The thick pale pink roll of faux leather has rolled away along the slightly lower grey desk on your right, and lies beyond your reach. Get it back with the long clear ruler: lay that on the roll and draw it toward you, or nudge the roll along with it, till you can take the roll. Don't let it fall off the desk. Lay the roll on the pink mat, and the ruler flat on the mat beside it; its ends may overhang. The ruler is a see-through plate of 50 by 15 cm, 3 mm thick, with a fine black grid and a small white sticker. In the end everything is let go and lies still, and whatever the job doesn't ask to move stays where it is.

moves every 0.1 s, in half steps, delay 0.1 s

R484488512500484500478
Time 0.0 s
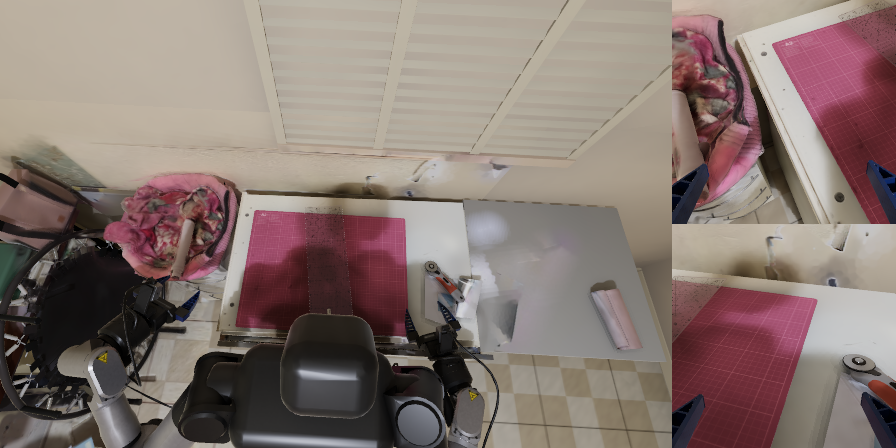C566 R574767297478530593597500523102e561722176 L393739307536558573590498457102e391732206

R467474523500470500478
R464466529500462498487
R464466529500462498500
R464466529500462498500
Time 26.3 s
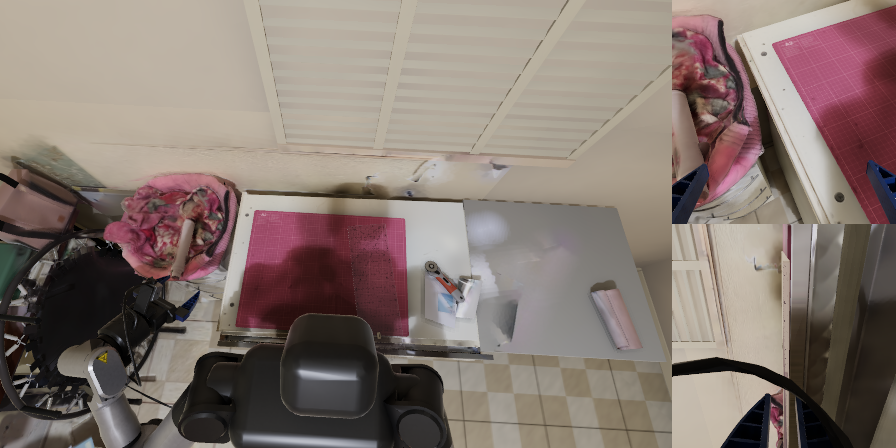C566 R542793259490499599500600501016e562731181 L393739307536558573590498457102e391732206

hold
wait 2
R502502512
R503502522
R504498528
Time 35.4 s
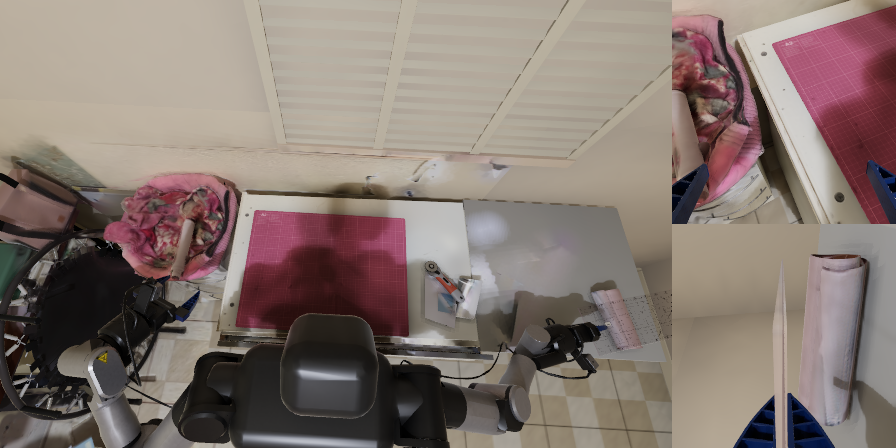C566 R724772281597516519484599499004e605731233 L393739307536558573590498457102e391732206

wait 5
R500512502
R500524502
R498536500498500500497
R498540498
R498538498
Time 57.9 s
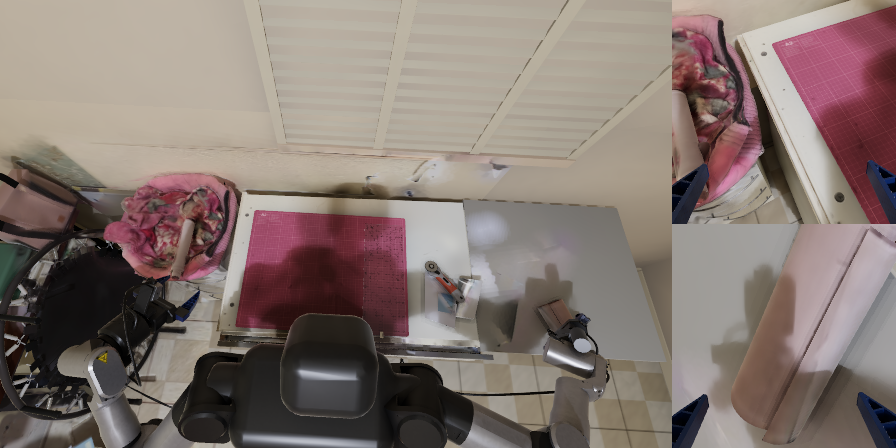C566 R695779282554578531442562446097e613697214 L393739307536558573590498457102e391732206

R533482487507548519500e514496553
R523480491506540515500e510494541
R513482494506530511500e507494531
R508488499503518508500e503496518
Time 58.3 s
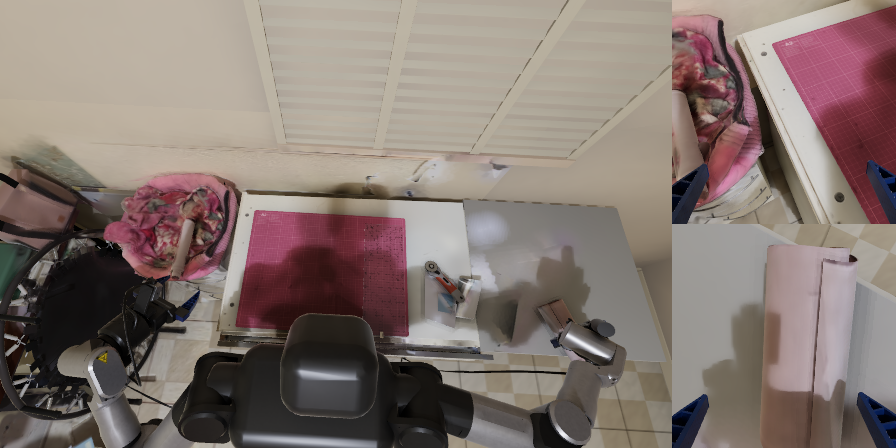C566 R701776278551584517421554471097e616696224 L393739307536558573590498457102e391732206

R502496500500506502500e501498508
hold
hold
hold
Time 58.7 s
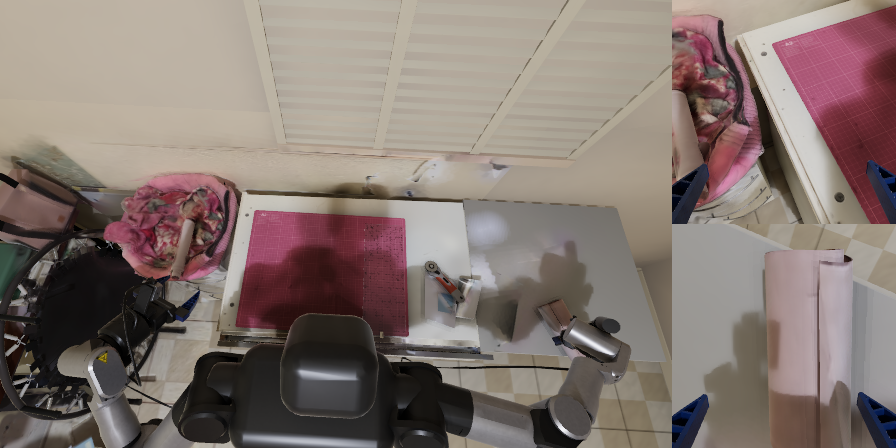C566 R702775278550585515418552476097e616696226 L393739307536558573590498457102e391732206

hold
R500510502
R502524502502498502500
R502532502
R502534500
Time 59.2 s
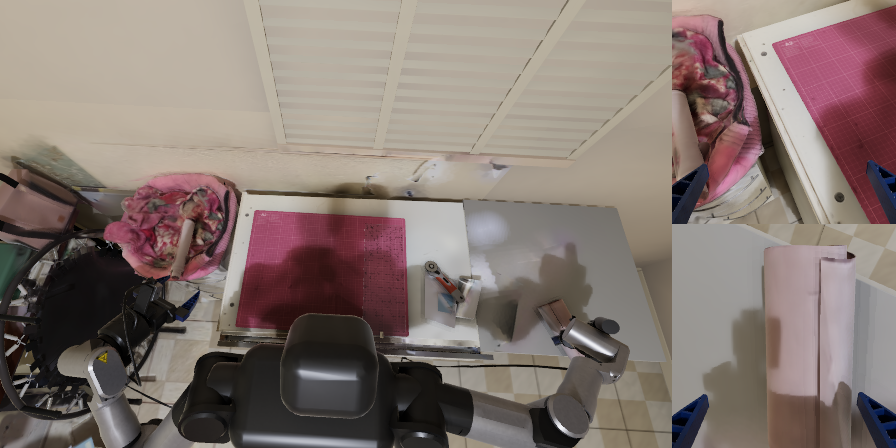C566 R702778279550585516419552475097e616697227 L393739307536558573590498457102e391732206

R501532504500498500500
R500532502
R500530502
R500528502
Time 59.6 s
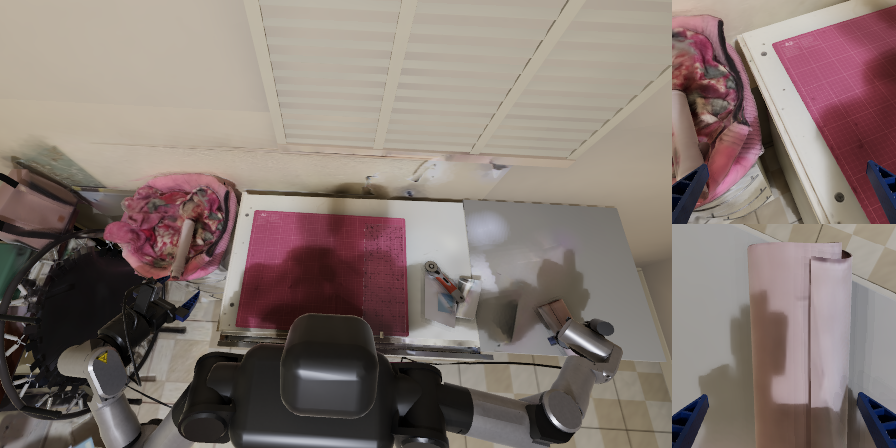C566 R703783279550585516419552474097e616702229 L393739307536558573590498457102e391732206

R500522502500498502500
R502520500500498502495
R504518501502500500495
R502518502
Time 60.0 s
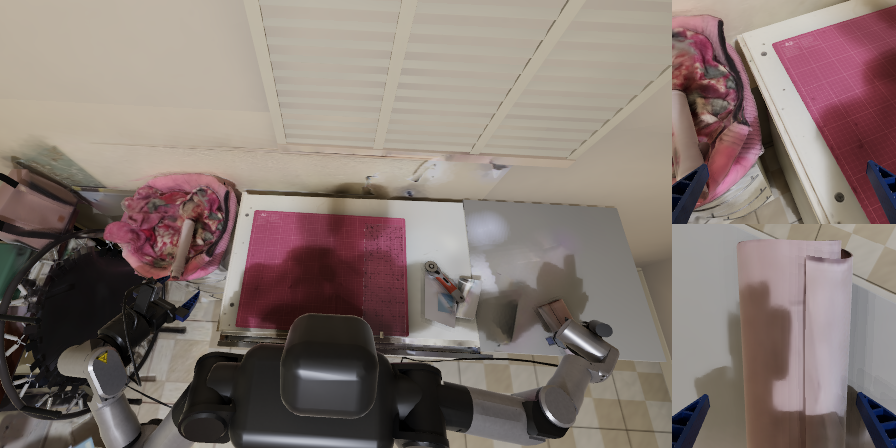C566 R703787280549585517419552474095e615705231 L393739307536558573590498457102e391732206

R502518502
R504516499
R502514502
R502514502
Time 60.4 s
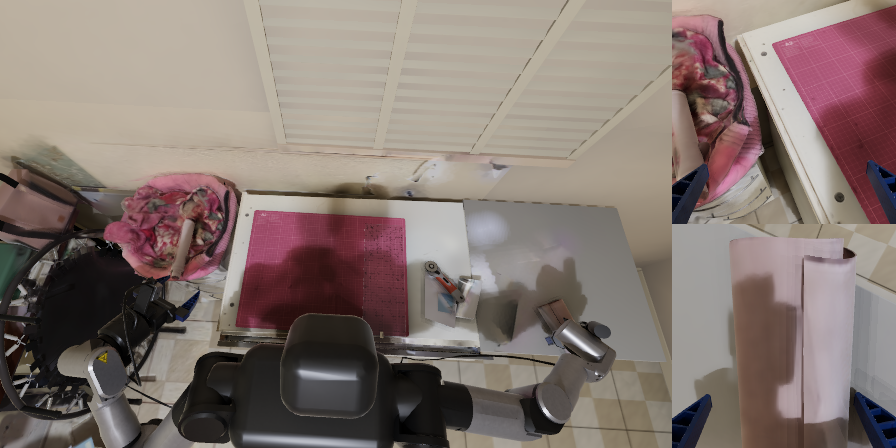C566 R704789280550585517419553474093e615708233 L393739307536558573590498457102e391732206

R502514500
R502512500
R502512500
R500512502
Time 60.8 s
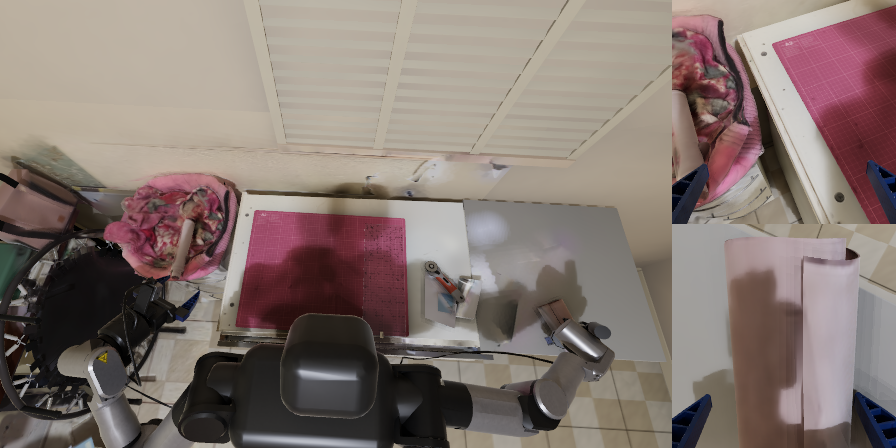C566 R705791280550585518419553474093e615709235 L393739307536558573590498457102e391732206

R500512500
R500508500
R500508500498500502495
R500510500498500502495
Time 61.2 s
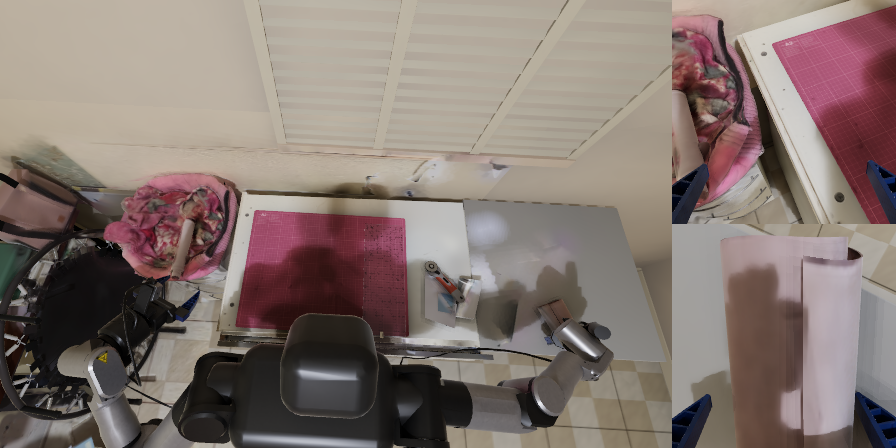C566 R706792280550585517419553474092e614711236 L393739307536558573590498457102e391732206

R500512502500502500492
R500512502500502500492
R502512502500500502492
R502510502500500502492
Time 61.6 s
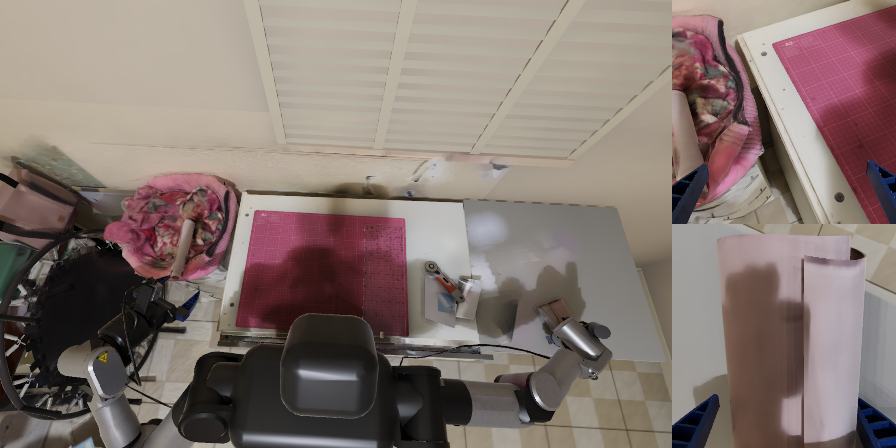C566 R706793280550585517419552474082e614712239 L393739307536558573590498457102e391732206

R498508500502502502492
R496506501500500500492
R498504498500500500492
R498504500500500500492
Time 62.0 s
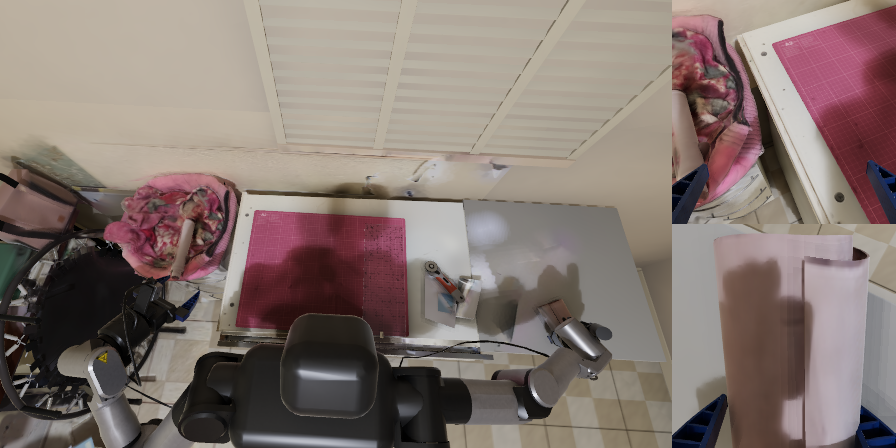C566 R707794281550585517419552474071e614712241 L393739307536558573590498457102e391732206

R498504500500500500492
R498502500500500500492
R498502500500500500492
R500502500500500500492
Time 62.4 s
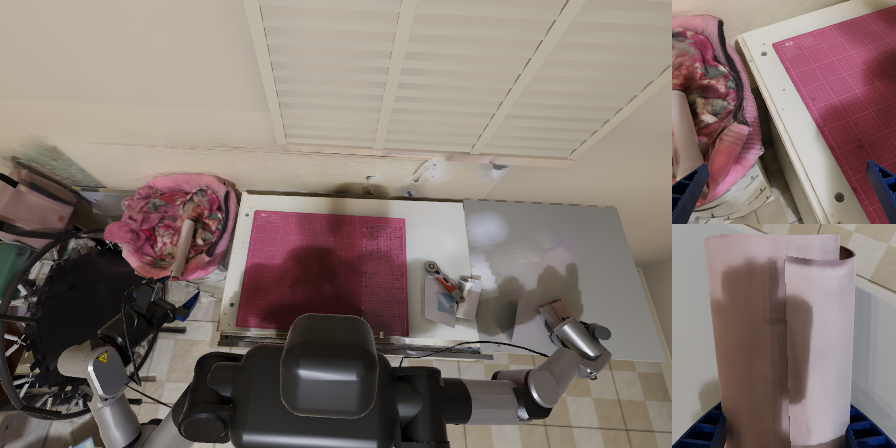C566 R706795281549585517419552474062e614713241 L393739307536558573590498457102e391732206

R500500500500500500492
R500500500500500500492
R500500500500500500506
hold
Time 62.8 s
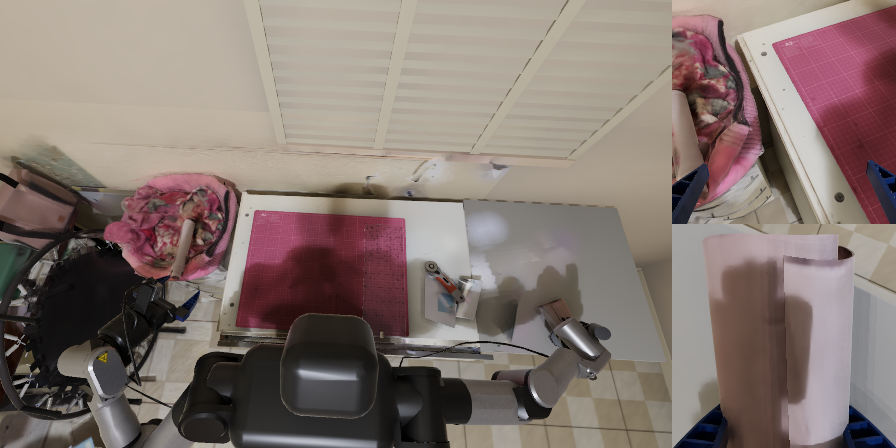C566 R706795281550585517419552474060e614713240 L393739307536558573590498457102e391732206

hold
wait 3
R500470500
R500440500
R490432518514494496500
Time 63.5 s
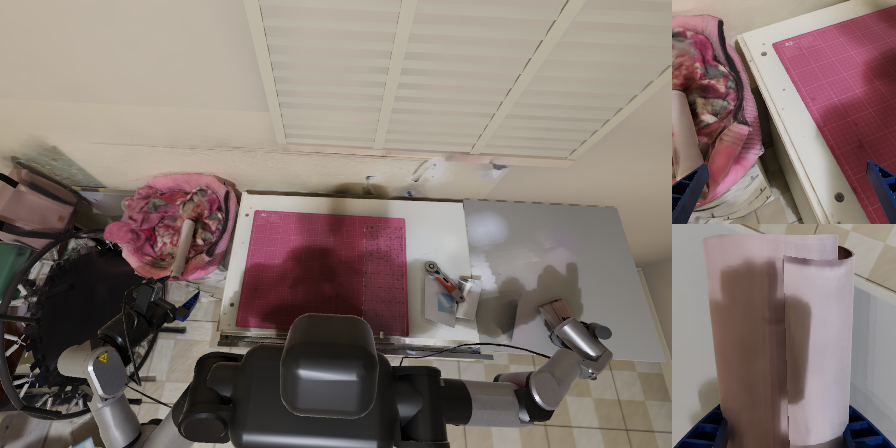C566 R706792281549586517418552475060e614711237 L393739307536558573590498457102e391732206

R474446532530492496500
R462460530534492497500
R464460529534492497500
R462462534534492497500
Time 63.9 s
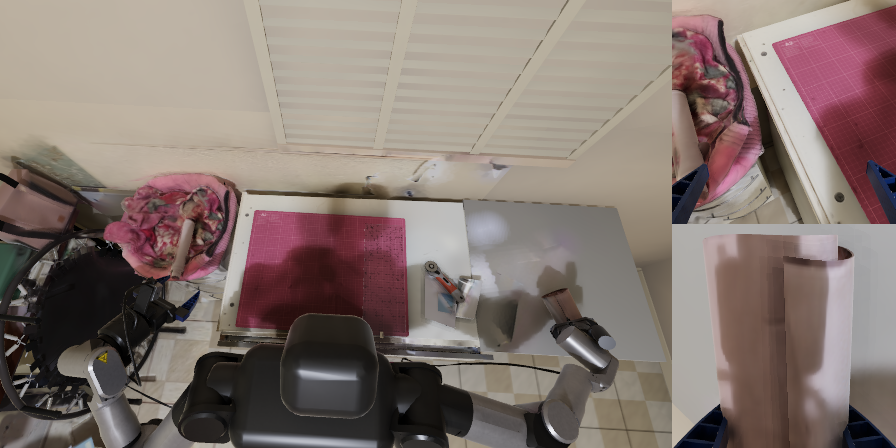C566 R701781288550579536420558483060e614705223 L393739307536558573590498457102e391732206

R465458535536494497500
R463458538536494499500
R463458538536494499500
R465456539538494497500
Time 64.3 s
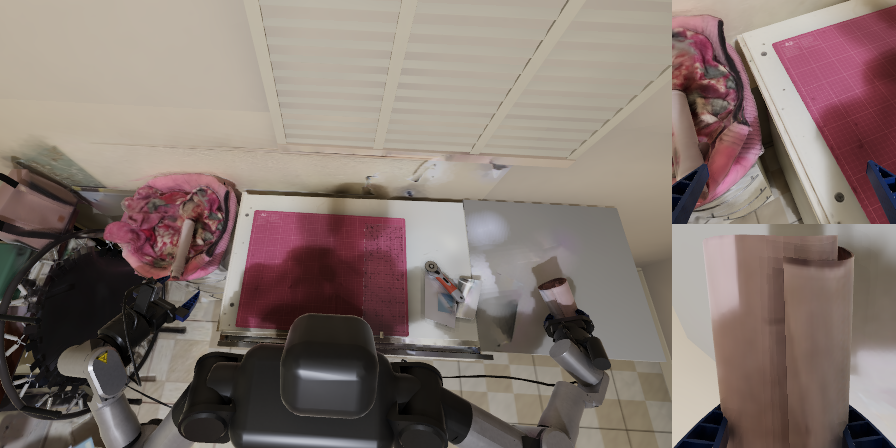C566 R693773296548566557422562494060e610708211 L393739307536558573590498457102e391732206

R463456540538492497500
R464454542538494499500
R466452543540494498500
R464452544540494498500
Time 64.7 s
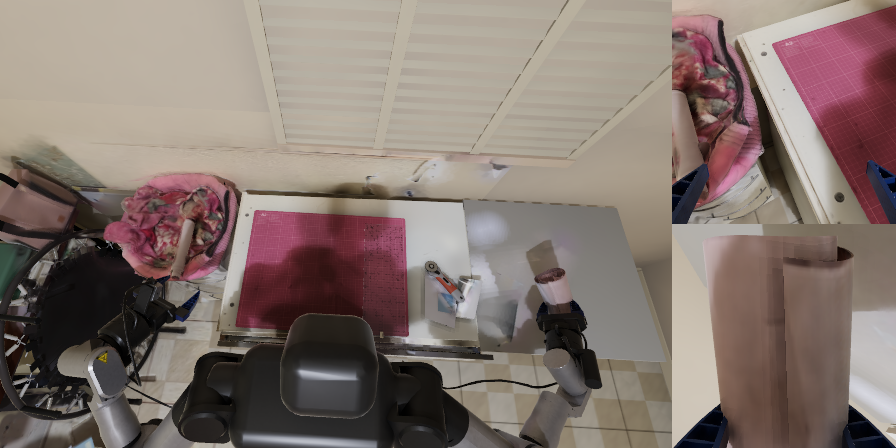C566 R686765303546548575423564506060e603719206 L393739307536558573590498457102e391732206

R464452542540494498500
R464450544540494498500
R466450543540494498500
R464450544540494498500
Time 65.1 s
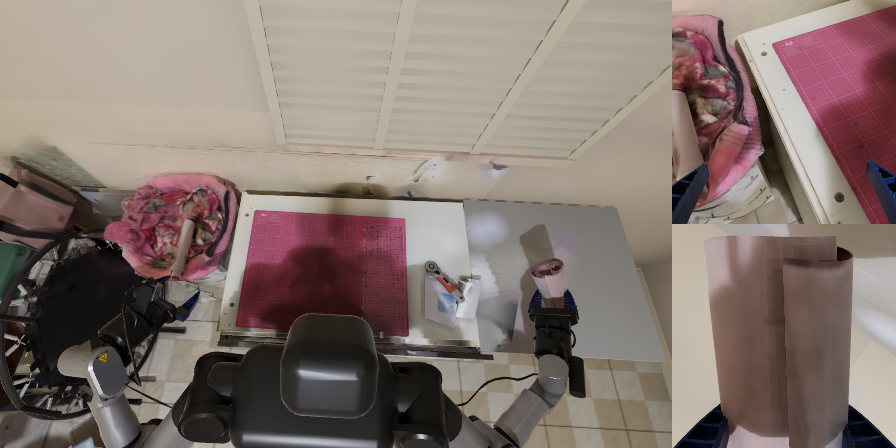C566 R678756312542526587424562519060e595734209 L393739307536558573590498457102e391732206

R465450541540494500500
R481470523524498501500
R497488507508500501500
R502494500
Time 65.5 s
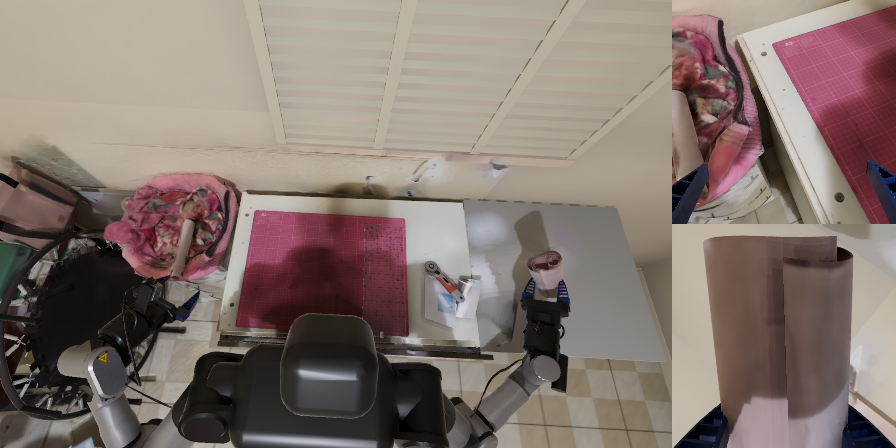C566 R673750318539507592423558528060e589744216 L393739307536558573590498457102e391732206

R502494500
R502494500
R502494500
R500496500
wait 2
R484500516500496498500e499504506
R439510555497480494500e499508518
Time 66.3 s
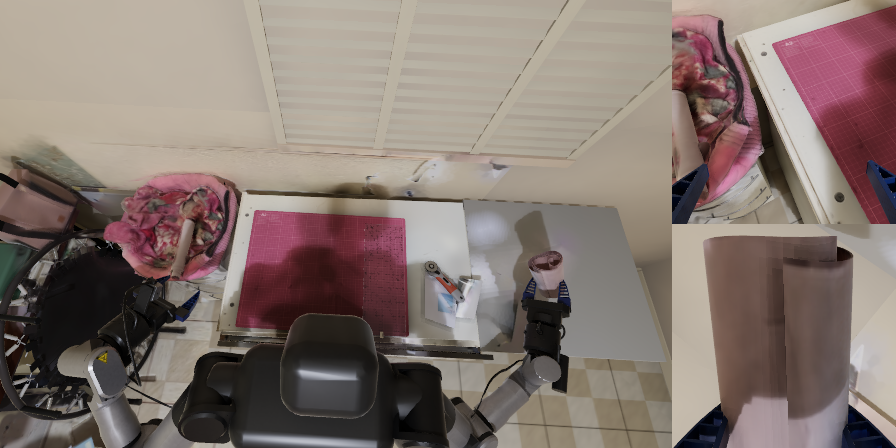C566 R673749318539507592424558528060e589744217 L393739307536558573590498457102e391732206

R368524608491458491500e499512535
R301534646486440486500e497516551
R236532659487424480500e495518565
R184532646488410471500e493518578
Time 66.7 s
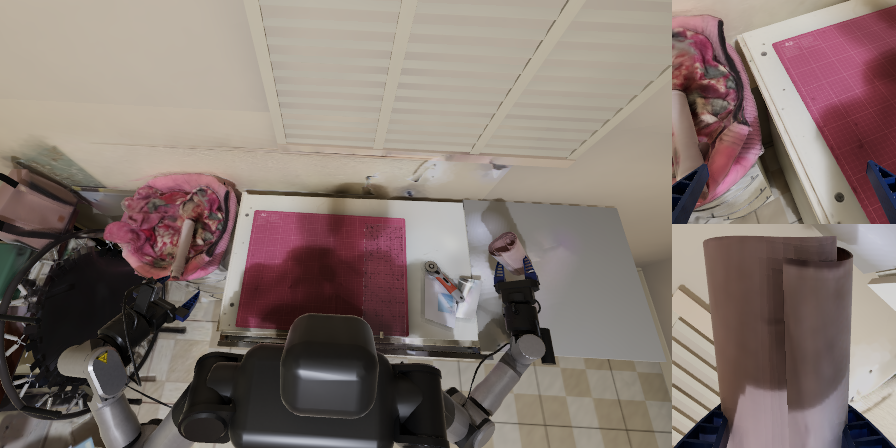C566 R642754340509513599425566498060e589746223 L393739307536558573590498457102e391732206

R296516582493442483500e495512551
R282514557495438479500e494508555
R204532538492412461500e491508576
R271512525498432474500e490506558
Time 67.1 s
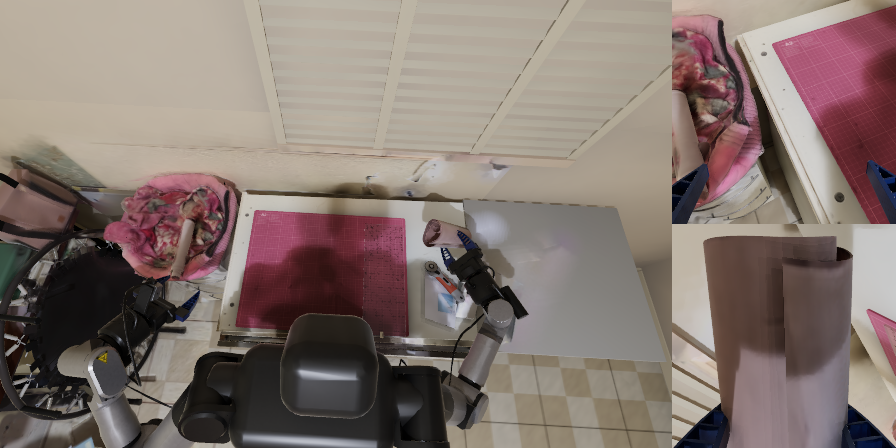C566 R591760357462523589451577459060e588748236 L393739307536558573590498457102e391732206

R291512494502434469500e488502560
R249540457499412450500e485498577
R218540423503392439500e477492596
R284544404507400438500e477488590
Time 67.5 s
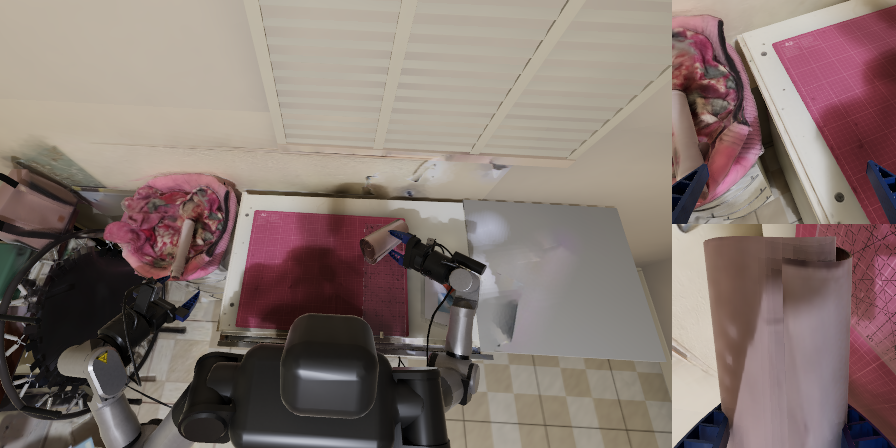C566 R541767353428543555506583444060e585748250 L393739307536558573590498457102e391732206

R344548397509410438500e475484582
R398544406512420440500e476480574
R438536420510432446500e477480564
R467528440510446456500e479482551
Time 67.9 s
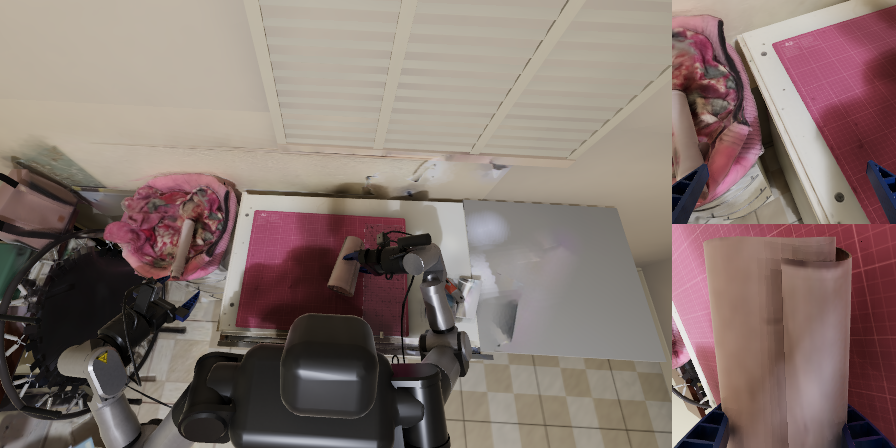C566 R514777333434574514569567472060e581745266 L393739307536558573590498457102e391732206

R484518460510460468500e485486536
R491510477505476481500e491492521
R495504491503490492500e495496509
R496502499
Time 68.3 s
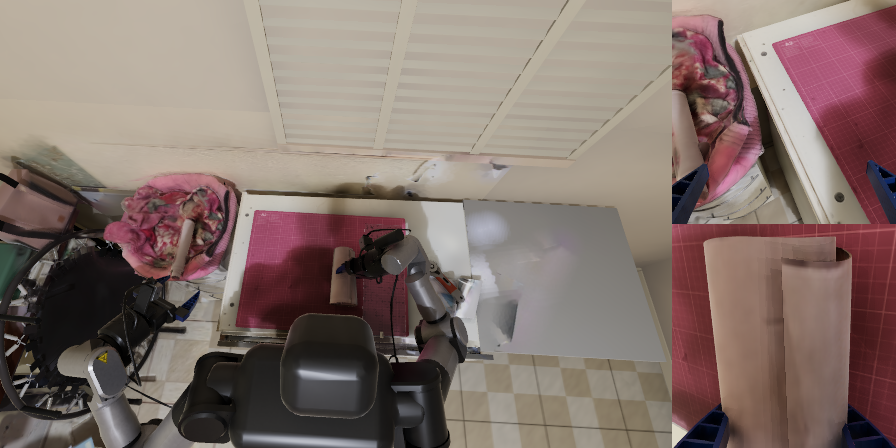C566 R511781325448585503585552493060e579742273 L393739307536558573590498457102e391732206

hold
hold
hold
hold
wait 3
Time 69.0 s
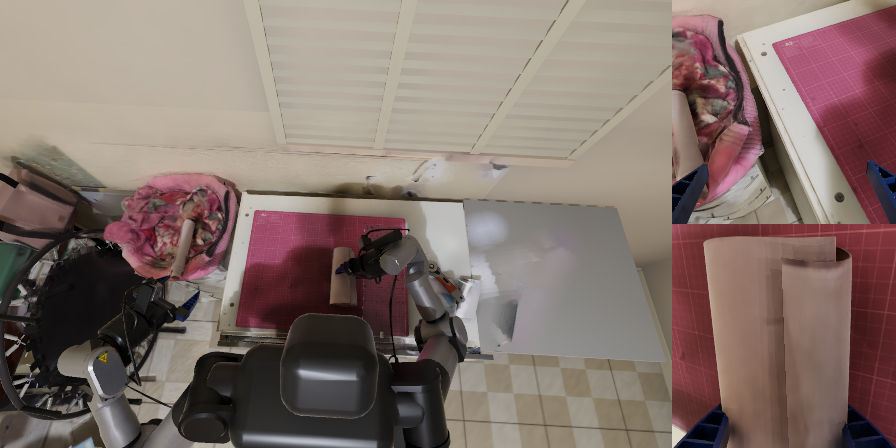C566 R511781325448586503585552494060e579742273 L393739307536558573590498457102e391732206

hold
R500506500
R500510500
R500514498e522488499
R499514496e526482500
R508514499
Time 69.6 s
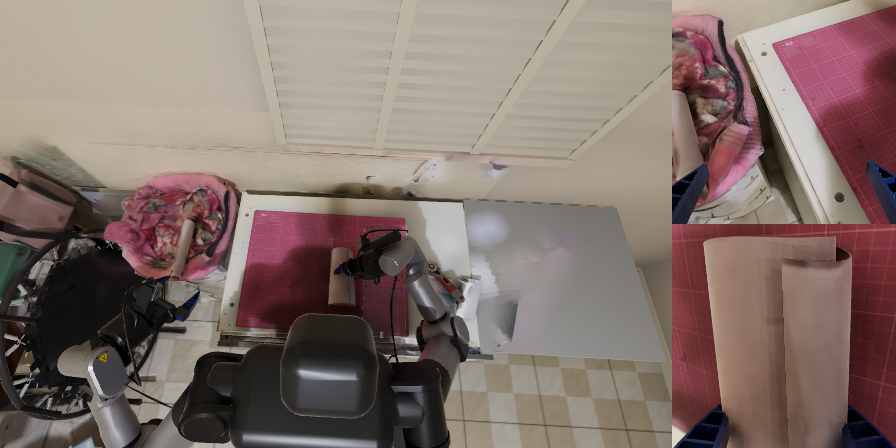C566 R510783325447585503585553495060e580742273 L393739307536558573590498457102e391732206

R504510499
R502510500
R504510499e516490498
R504510497e518488499
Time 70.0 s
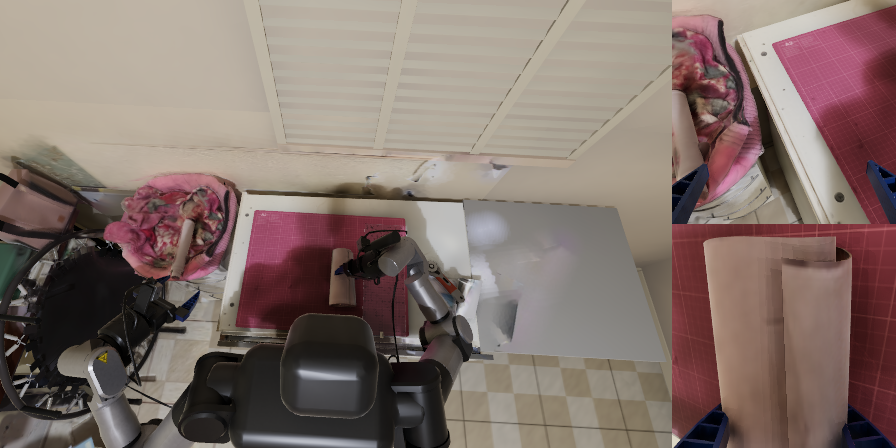C566 R510785325448585503585552495060e582740273 L393739307536558573590498457102e391732206

R506510499
R502510500
R502510500498502500500
R502510500
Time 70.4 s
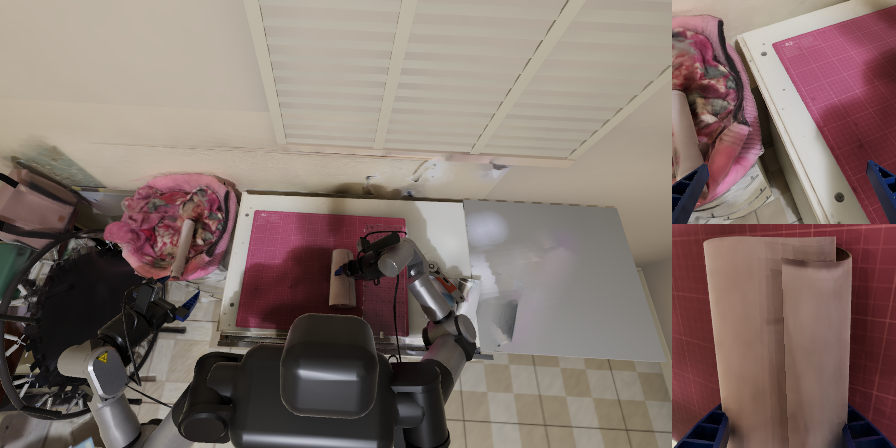C566 R510786325448585503585552495060e583739273 L393739307536558573590498457102e391732206

R502510498
R500510498
R500510498
R500506498e508496499
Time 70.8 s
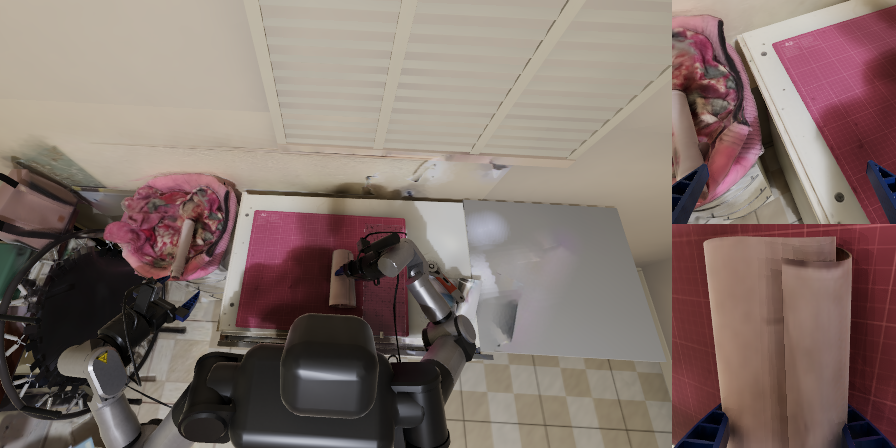C566 R510788325448585503585552494060e583740272 L393739307536558573590498457102e391732206

Re508494499
R506500499
R504500499
hold
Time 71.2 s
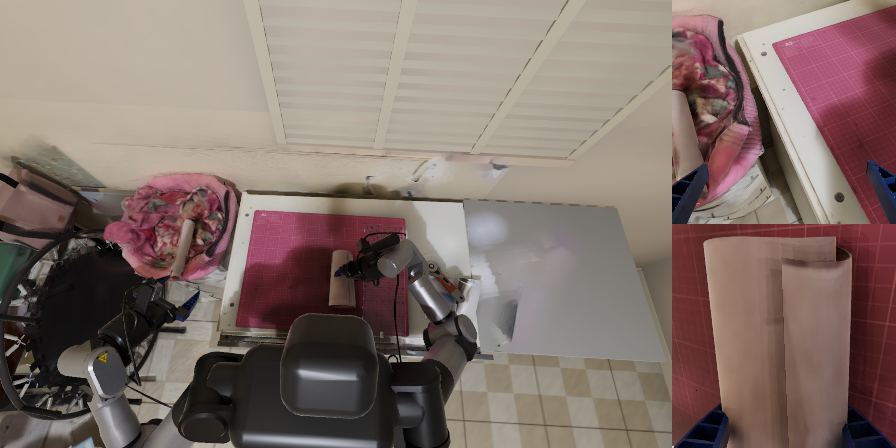C566 R510789325448585503585552494060e584739272 L393739307536558573590498457102e391732206

R504500501500502500524
R506500501502502500524
R512490500500500500524
R516480498500500500511
